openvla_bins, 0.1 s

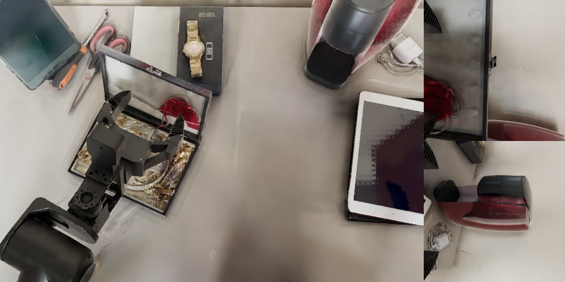R 372 -12 767, -32 -80 50, 94 -33 9, 94. L -94 -73 895, 41 -77 50, 90 41 -11, 94. Camera 954, 0 -27 -96

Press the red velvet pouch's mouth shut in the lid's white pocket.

128 128 128 128 128 128 255 128 128 128 128 128 128 255
